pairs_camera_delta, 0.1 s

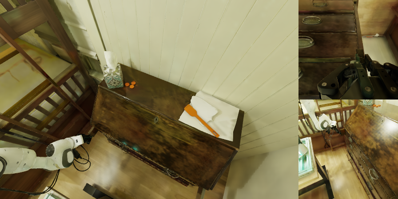R -505 316 1083, 25 5 97, -89 -39 24, 18. Camera 1021, 0 -51 -86

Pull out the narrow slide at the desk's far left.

position x=-41 y=+68 z=-40 rotation rx=-6.1 ry=-3.2 rz=+1.4 grip=-18
